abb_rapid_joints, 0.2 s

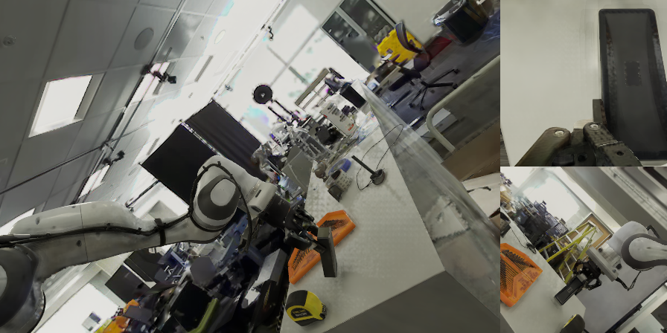R joints 41 14 -33 -116 0 130 70, 596 70 101, 6 -13 -99, 89 46 -1, 48. Camera 236 -531 408, 54 84 -7, 52 -40 -75
MoveAbsJ [41.3,14.4,-33.4,-115.7,0.1,129.8,69.8], vmax, fine, tool0;
g_MoveTo 48.1;

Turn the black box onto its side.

MoveAbsJ [50.2,11.6,-36.1,-119.3,-18.1,131.8,89.1], vmax, fine, tool0;
g_MoveTo 8.0;
